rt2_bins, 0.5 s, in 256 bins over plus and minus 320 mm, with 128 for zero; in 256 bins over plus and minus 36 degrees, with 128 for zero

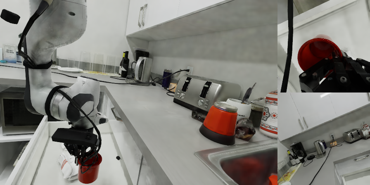R 506 -72 -206, -3 2 -100, -35 94 3, 9. Camera 128 -400 222, 92 31 -23, 35 -92 16

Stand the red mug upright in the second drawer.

0 127 127 105 128 129 128 255
